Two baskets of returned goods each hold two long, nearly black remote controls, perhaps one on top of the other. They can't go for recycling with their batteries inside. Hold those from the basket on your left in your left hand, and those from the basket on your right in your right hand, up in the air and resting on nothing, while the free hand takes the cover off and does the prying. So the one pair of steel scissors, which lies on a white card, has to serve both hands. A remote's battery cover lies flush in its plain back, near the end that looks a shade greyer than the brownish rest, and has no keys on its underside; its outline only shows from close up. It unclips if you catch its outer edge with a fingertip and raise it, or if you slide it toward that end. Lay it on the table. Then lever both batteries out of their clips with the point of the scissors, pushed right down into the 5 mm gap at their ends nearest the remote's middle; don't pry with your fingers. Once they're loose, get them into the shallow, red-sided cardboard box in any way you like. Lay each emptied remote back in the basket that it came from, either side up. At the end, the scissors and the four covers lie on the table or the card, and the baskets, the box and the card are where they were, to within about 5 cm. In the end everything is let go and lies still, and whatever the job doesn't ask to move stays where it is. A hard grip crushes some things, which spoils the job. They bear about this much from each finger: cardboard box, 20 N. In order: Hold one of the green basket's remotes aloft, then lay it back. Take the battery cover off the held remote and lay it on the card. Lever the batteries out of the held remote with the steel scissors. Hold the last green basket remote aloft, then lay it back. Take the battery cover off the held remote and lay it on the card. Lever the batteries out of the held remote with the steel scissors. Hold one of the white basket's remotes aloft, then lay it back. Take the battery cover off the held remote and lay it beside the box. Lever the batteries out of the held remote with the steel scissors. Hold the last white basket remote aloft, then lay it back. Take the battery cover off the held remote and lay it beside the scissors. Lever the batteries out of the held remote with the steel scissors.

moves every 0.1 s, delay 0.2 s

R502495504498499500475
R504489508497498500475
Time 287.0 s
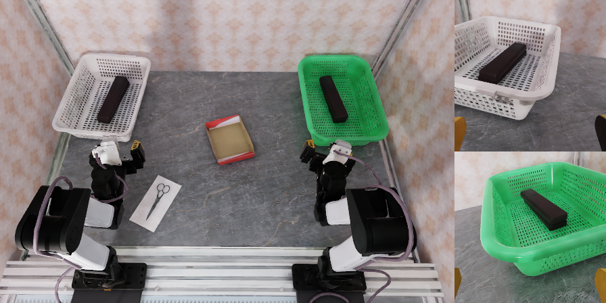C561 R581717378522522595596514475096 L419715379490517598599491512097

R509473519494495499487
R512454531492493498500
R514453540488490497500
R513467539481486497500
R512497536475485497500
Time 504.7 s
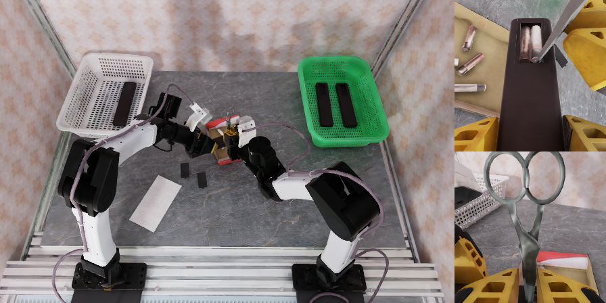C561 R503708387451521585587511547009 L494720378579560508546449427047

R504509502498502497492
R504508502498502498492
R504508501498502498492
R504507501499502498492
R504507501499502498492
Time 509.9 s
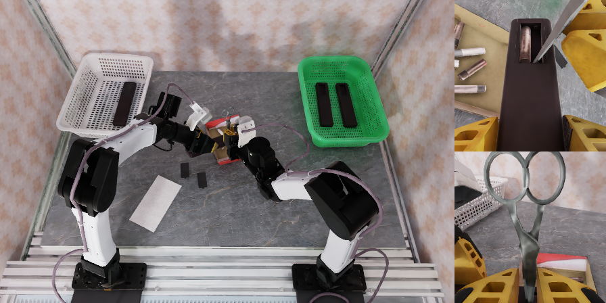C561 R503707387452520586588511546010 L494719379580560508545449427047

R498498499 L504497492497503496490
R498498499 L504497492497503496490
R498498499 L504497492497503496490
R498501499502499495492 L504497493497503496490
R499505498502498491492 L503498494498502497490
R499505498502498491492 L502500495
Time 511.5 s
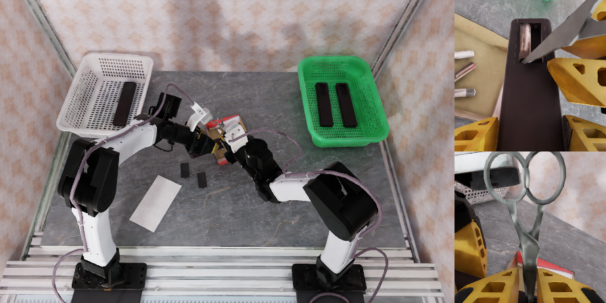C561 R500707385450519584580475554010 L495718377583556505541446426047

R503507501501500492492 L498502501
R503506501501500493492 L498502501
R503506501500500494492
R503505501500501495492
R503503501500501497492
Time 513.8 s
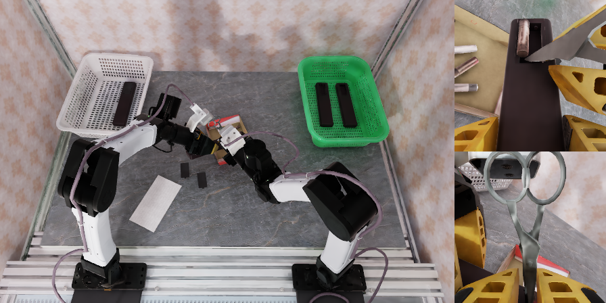C561 R500709384450523583577469555009 L494719377581558505543446428047

R503479506493506530492 L501497502
R502476506494506532492 L502497502
R502467507499505531492 L501497502
R502458507504504530492 L501498503
R503449509506503525492 L500498503
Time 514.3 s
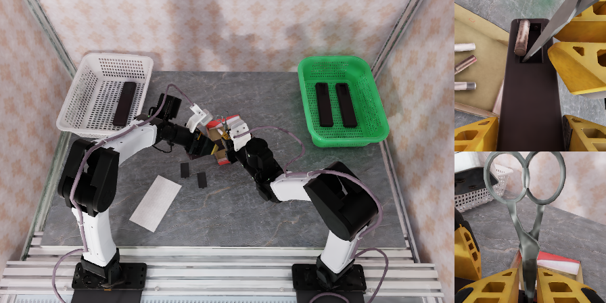C561 R502709386452522585586494551009 L494719376581558504542445428047

R504441510508503521492
R504432510503502514492 L499502500496498500490
R505422511499502508492 L499503499492496500490
R503426510501502507492 L499504498492497500490
R508430499501501506492 L499507497486494499490
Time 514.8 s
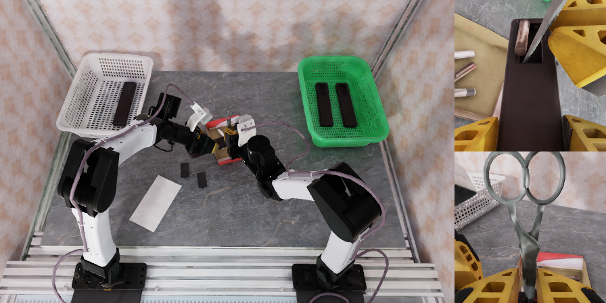C561 R504703388455525586589509545010 L495718377583556505541445427047

R514445487498500503492 L500509496481491498490
R520449477499500503492 L500511496478490497490
R522440473504500506492 L499514495476490498490
R519440474508500509492 L498517494476491498490
R517451477508500509492 L497520494473490498490
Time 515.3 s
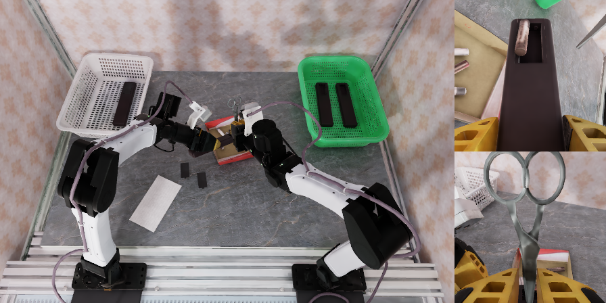C561 R509693384457535584590509542010 L496716377585552504543435437047

R514463480507499508492 L497522495471488498490
R508469489507499507492 L497524495468487498490
R503468495508499508492 L497525494466487498490
R500466500509500509492 L496526494465487498490
R499465501510500509492 L496526495464487498490
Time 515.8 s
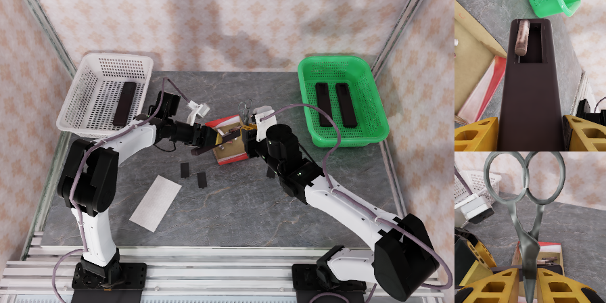C561 R516687375458536583590509542010 L498713377589546503543419461047

R498463502510499510492 L496526495464487498490
R498463502511500510492 L496526496463487498490
R498464503511500510492 L496527497463487498490
R497468503510500509492 L496526498463487498490
R496475504508499507492 L496527499463487498490
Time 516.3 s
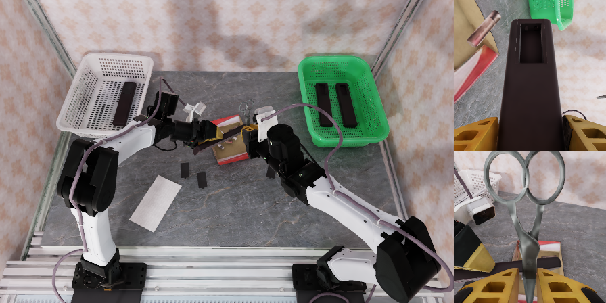C561 R516685374457535584590510542010 L499710377592540501540409490047

R497482504506499505492 L497527500463487498490
R498487503505499504492 L497527501463487498490
R498490502503499503492 L496527503463486498490
R498494501 L496528504463486498490
R498498500 L495528505463486498490
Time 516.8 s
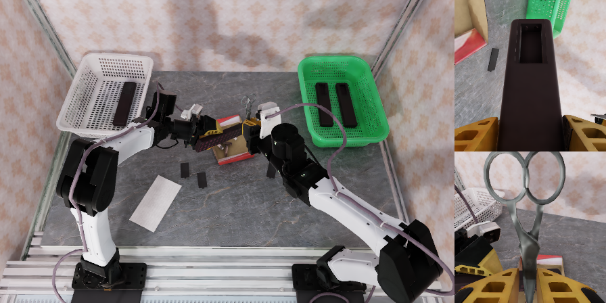C561 R516679376456526586590513542010 L499707378595532502531409527047

L496527507464486498490
L496527507464487498490
L496529507468488498490
L495531506471490499490
L495533504477492501490
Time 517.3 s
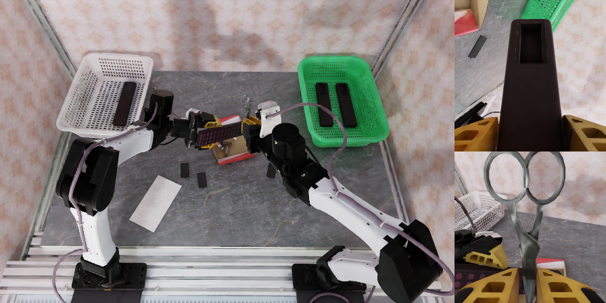C561 R515678376455525586589513543010 L500705380596527505520419555047

L495533503482494503490
L495534502486495504490
L495535501488496504490
L495535501489497504490
L494536501489497505490
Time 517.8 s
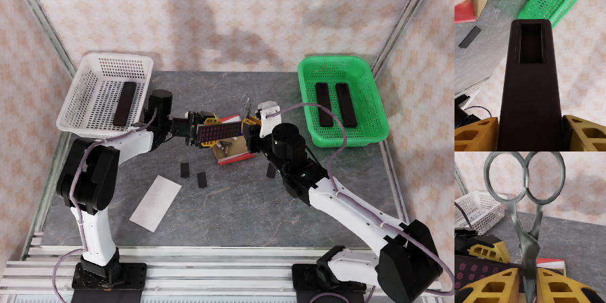C561 R515678376455525586589513543010 L500704381597524506514426566047

L495533501490497504490
L496522500493497504490
L498511500496498503490
L499503502
R500502500 L499502501
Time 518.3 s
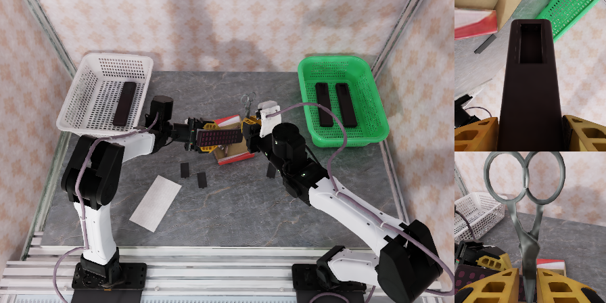C561 R515678376455525586589513543010 L498712381596527505515432572047

R500502500
R500502500
R500502500
R500502500 L501498501
R500502500 L501497501
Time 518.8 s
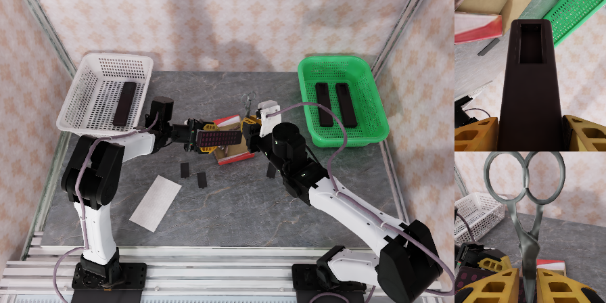C561 R515677376455525586589513543010 L498713381595529506515434574047

L501497501
L501497501
L501497501
L501497501
L501497501
L501497501
L501497501
L501498501
hold
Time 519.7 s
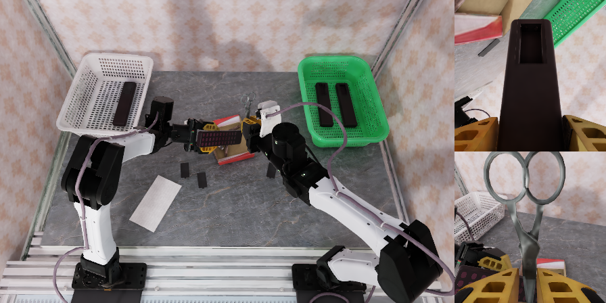C561 R515678376455525586589513543010 L498713381595529506515434574047

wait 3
R500504498498501499492 L500499500520506501490
R500507496495502498492 L500499500541512502490
R501516491489504496492 L500499500557517504490
R502523486483505495492 L500499499566519504490
R503531482478507493492 L500499499570520505490
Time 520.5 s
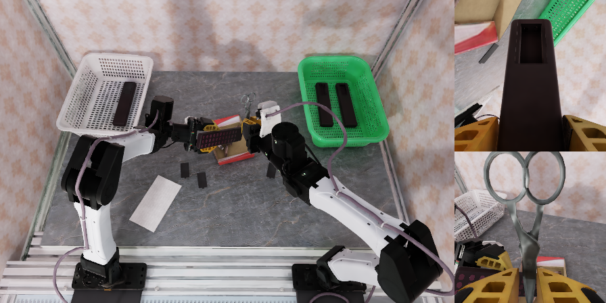C561 R515678375455528585589514543010 L498713382595529507520421558047

R507537481475509491492 L500499499572521505490
R509542480473511489492 L500499499573521505490
R510547479472511488492 L500499499574521505490
R512549478471512487492 L494495502555515505490
R513547476472512487492 L487493505535507506490
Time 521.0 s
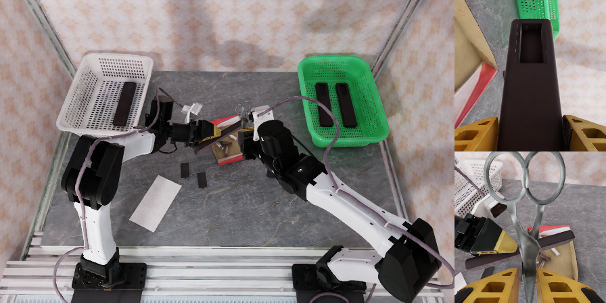C561 R513686368461553575592519534010 L498713382596529507529410468047

R514542478475511488492 L475487511519500507490
R514538478477510489492 L465480517512495508490
R515534480479509489492 L461473519509492509490
R512531480481508490492 L460470517507492510490
R511530480481507490492 L461473514505492510490
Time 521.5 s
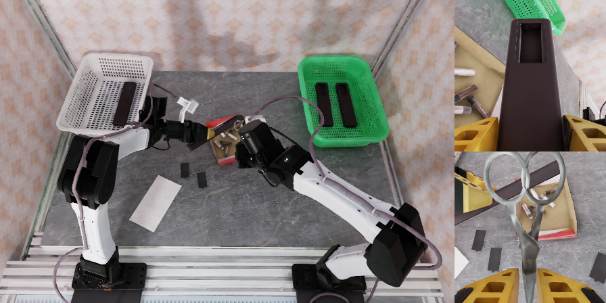C561 R513698362472575561596519521010 L491713386594533512534425443047

R510530479481506490492 L460478513503492511490
R509525482484504492492 L468485507501493509490
R508525480484504492492 L468487507501493509490
R507525479483503492492 L466486507502493509490
R506526478482504492492 L460482512503492510490
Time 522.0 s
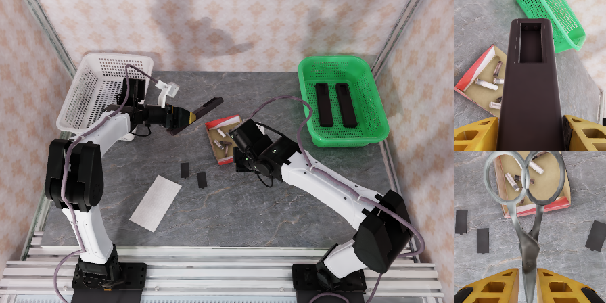C561 R514705358482586547598515510010 L477705395587542524548433443047

R507523480484503493492 L467483510503493508490
R509524478484503492492 L467485509503493508490
R509524477483503492492 L466490509502492509490
R508526476481504491492 L461489512502491510490
R508523478483503492492 L466490511502492508490
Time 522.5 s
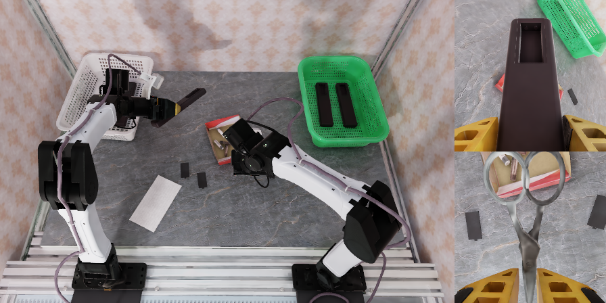C561 R514710355487593534599512504010 L464702401580550533559440446047

R509523478484503492492 L466493511502492509490
R510523477484502492492 L465498511501492509490
R510526477483503492492 L460499515501491510490
R510523479485502492492 L466501513500492508490
R511523479487502493492 L465506514499492509490
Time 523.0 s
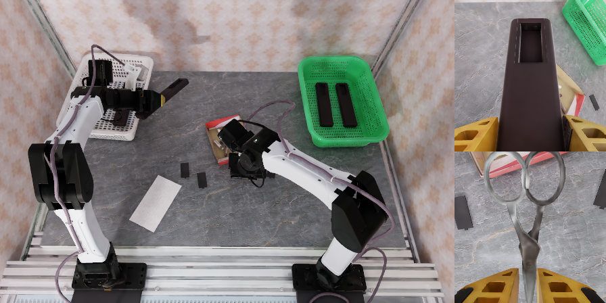C561 R513717352492597521600509499010 L451698407570556544571450450047

R511523480488502493492 L464510514498492509490
R511526480488502493492 L459510517498490510490
R512526481488502492492 L465509513498491508490
R513529480489501493492 L464509514498491508490
R513531480490501493492 L463510515499491509490
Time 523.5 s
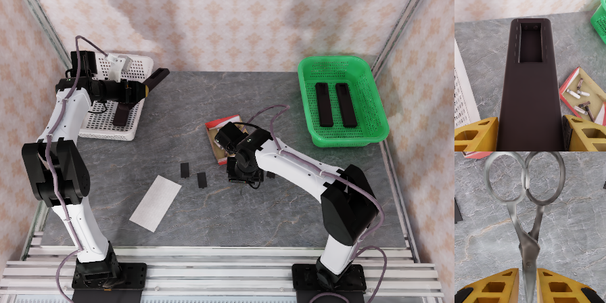C561 R513723349494599511600507496010 L435696416557561555582461457047

R513535480491501493492 L458510519500490510490
R512532482492501493492 L464511514499491508490
R511531483492500494492 L463512514499491508490
R510530484493500495492 L462513516499491509490
R511533483492500494492 L457514519500490510490
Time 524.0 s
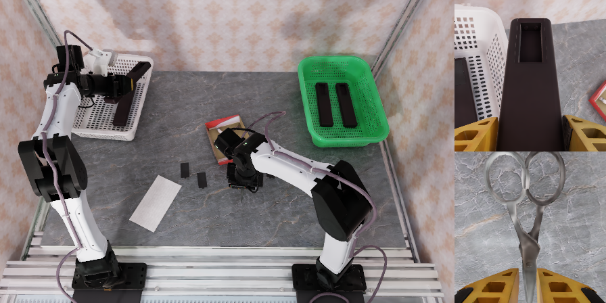C561 R514729347497600506600504494010 L423697421546565561588470464047

R512530483493500494492 L464513515500491508490
R512526483493500494492 L463515514500491508490
R512522483494500495492 L461514517501490509490
R511521484494500495492 L456514522502490511490
R512521483493500494492 L462512519502491509490
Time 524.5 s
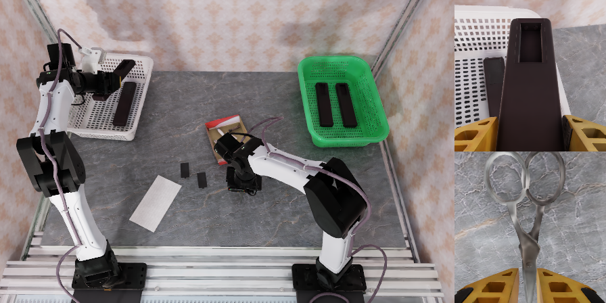C561 R513734347496600505600504493010 L411700427534568565594479473047

R512519483493500494492 L463511519503491509490
R513517483493500494492 L467509518504492508490
R513515483494499494492 L468506520505492508490
R514515483494499494492 L469504519505493508490
R514515483494499493492 L472503517504493507490
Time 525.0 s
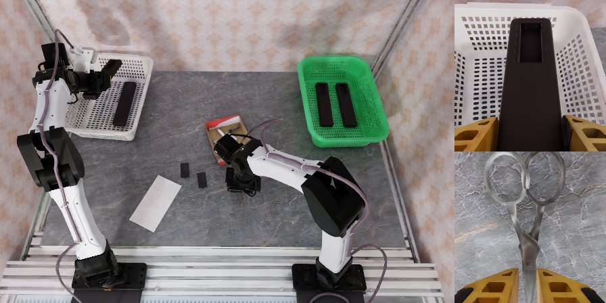C561 R513736347496600505600505493010 L399705432522571567597487482047

R512512485494500494492 L475502515504494506490
R508507490496500496492 L479502513504495506490
R507502493497500497492 L481503512504495505490
R506500494498500498492 L482503512504495505490
R505500496 L481502513504495505490
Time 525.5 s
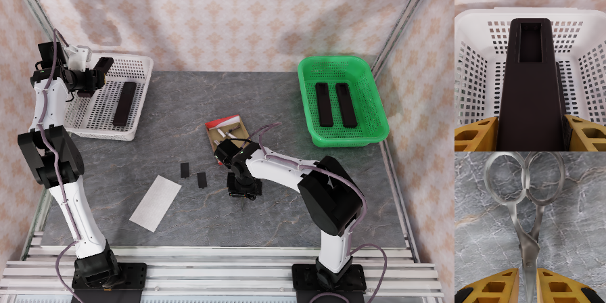C561 R515740344499600501600501493010 L393706435515571569599493486047

R503499497 L481501513504496505490
R502498499 L482500512504496504490
R500498500 L485501509504496503490
R500498501 L488501507503497502490
R499498501 L490501507503497502490
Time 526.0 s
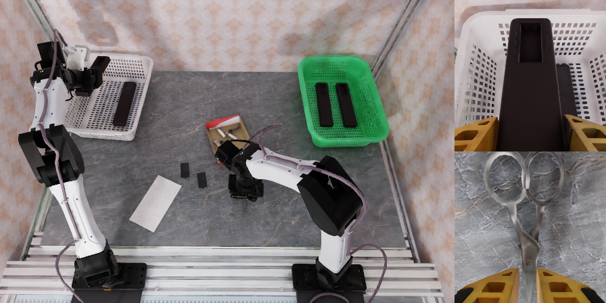C561 R516740342501600499600499494010 L390707437511571570599496489047

R499498501 L491501507503497502490
R499498501 L491501507503497502490
R499498501 L492502506502498502490
R499498501 L494503504
R499498501 L496502502
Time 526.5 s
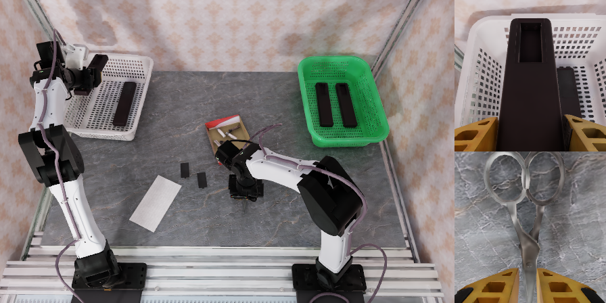C561 R516740342501600499600499494010 L388707438509569572599498490047

R499498501 L498499501
R499498501 L500496501
R499498501 L501495501
R499498501 L501496500
L501497500
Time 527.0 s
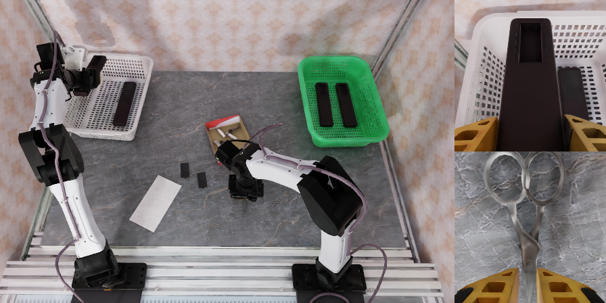C561 R516740342501600499600499494010 L387708439508570571600499491047

L501498500
L501498500
L501498500
hold
hold
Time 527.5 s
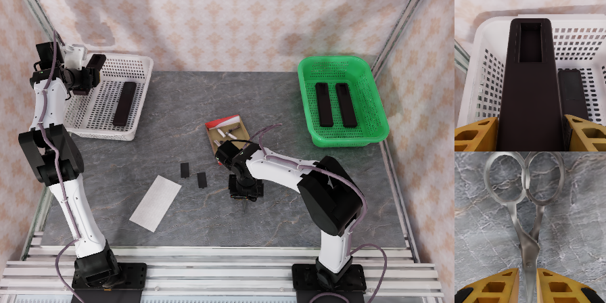C561 R516740342501600499600499494010 L387707439507569572600499491047

L501501499
L501501499
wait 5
R500502501 L501509499
R500503501 L501516499
R500506501 L502531499
R500509501 L502543499
R500511501 L502545500
R500513500 L502542503
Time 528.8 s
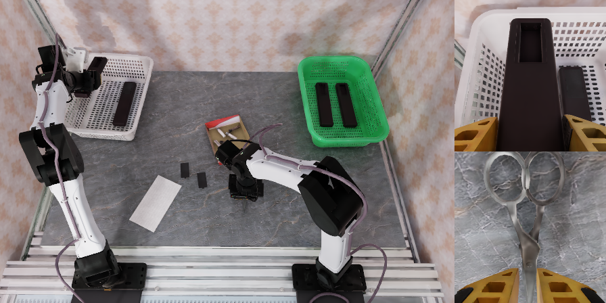C561 R516740342501600499600499494010 L387713439508570571600498491047

R500515500 L501542506504500501490
R500515501 L501543506504500501490
R499513501 L501545505
R499512501 L501545503
R500512500499500499528 L501537503
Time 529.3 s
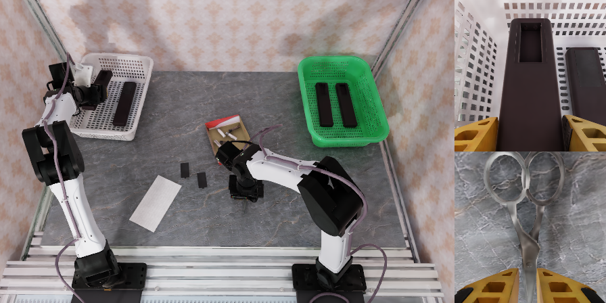C561 R516741342501600499600499493010 L387728438508570571600498491047

R500512500499500499528 L500531502
R500503500499500499521 L501523501
R501495500 L501518500
R501480499 L502515499
R501465499 L502515498
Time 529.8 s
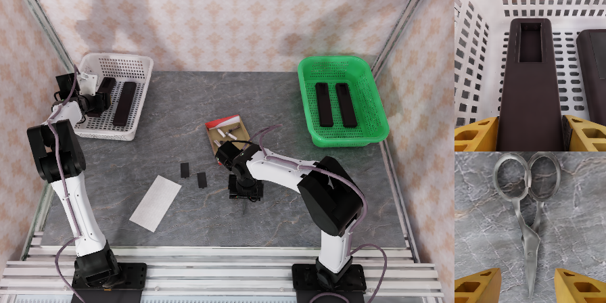C561 R516741343500600500600500493036 L387737439507568573600499491047

R500460500 L502516497
R501453499 L502515495498499499514
R504450496 L502512495497499499510
R505458495 L502506496498499499509
R506465494 L501494493
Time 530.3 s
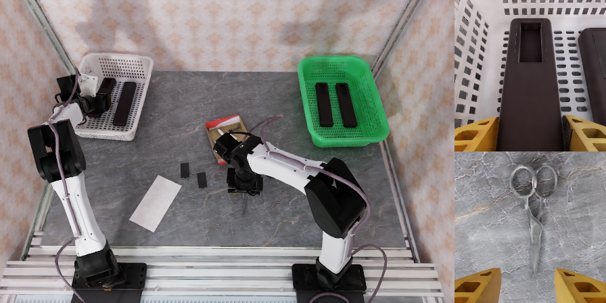C561 R515731344500600500600500493036 L387739439507568573600499491052

R507472493 L500484489
R506479493 L504472482
R504484495 L508458477498499500500
R504487496 L517448473498499501500
R503488497 L522445471498499501500
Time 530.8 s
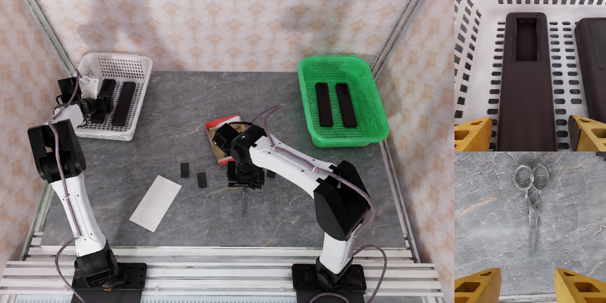C561 R515722343501600499600499494036 L387739437508569572600498491057

R501489498 L525458472496499501500
R501489499 L530472471494499500500
R500490499 L530484471493499499500
R500493499 L526489471492498499500
R500497499 L521486475494498499500
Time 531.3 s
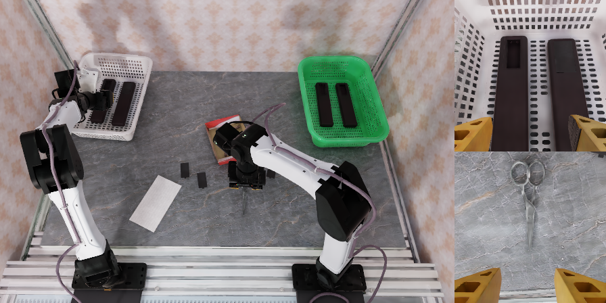C561 R516720343502600498600498494036 L394724430506568573600501491057

L516483478495498500500
L514484480496498500500
L513485481496498500500
L512487482496498500500
L512488482496498500500
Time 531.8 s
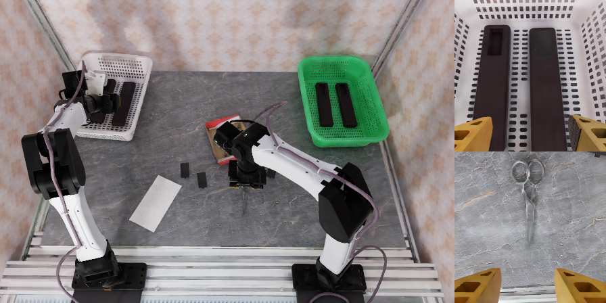C561 R516719342501600499600499494036 L400722425506571570600501491057

L512488482496498500500
L512487482496499499500
L510488484497499499500
L507489486497499499500
L506491487497499499500
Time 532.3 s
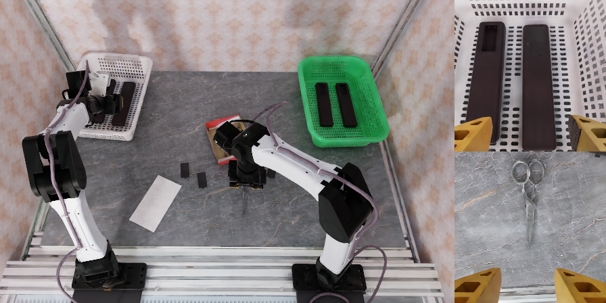C561 R516719342501600499600499493036 L403720423505572569600501491057

L506491488497499500500
L505491488497499500500
L505491488
L505492490
L503495493
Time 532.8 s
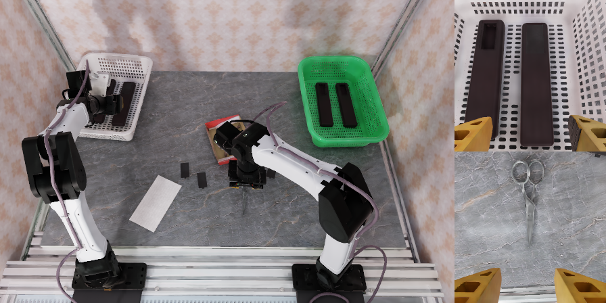C561 R516719342501600499600499493036 L404720422505573568600501492057

L501500496
L500504497
L500504498
L500502500
hold
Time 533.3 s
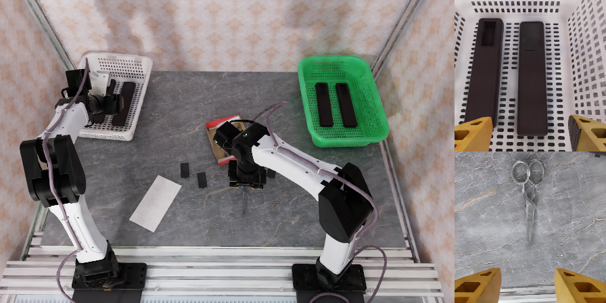C561 R516719342501600499600499493036 L405718419505574567600500493057

L500499502
L500499502
hold
L500499502
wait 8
L500504505
L500509509502500500500
L500521517504500500500
L500533525505500500500
L500537523503500499500
L500543523503500499500
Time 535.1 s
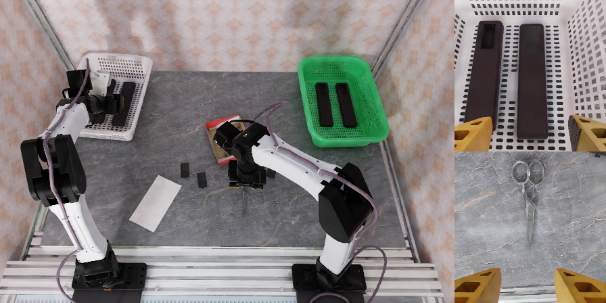C561 R516719342501600499600499493036 L405718421505572569600501492057

L500537524504500499500
L499530523506500500500
L500528521505500500500
L500522520505500500500
L499519519505499500500
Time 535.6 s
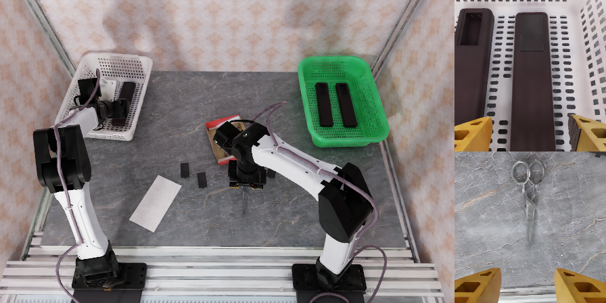C561 R516719342501600499600499493036 L405734428505571570600500492057

L499515516504499500500
L499513514503499500500
L499511513
L498512513
L498515511
